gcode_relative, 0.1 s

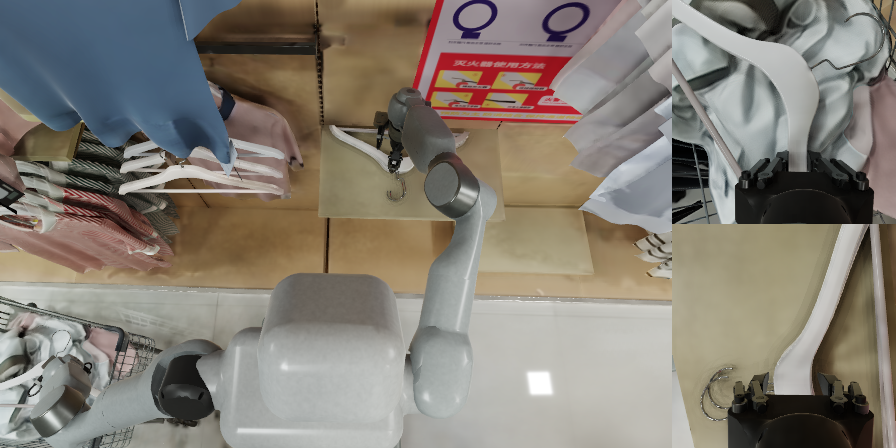R 659 -202 38, 1 0 -100, 99 -17 1, 64. L -12 808 -244, -7 38 -92, 84 -47 -26, 24. Camera -9 -47 1312, 34 2 -94, 2 -100 -1

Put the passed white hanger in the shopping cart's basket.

T1 G91 G1 X0.0 Y0.0 Z0.0 A0.0 B0.0 C0.0 S65.3
T2 G91 G1 X0.0 Y0.0 Z0.0 A0.0 B0.0 C0.0 S0.0
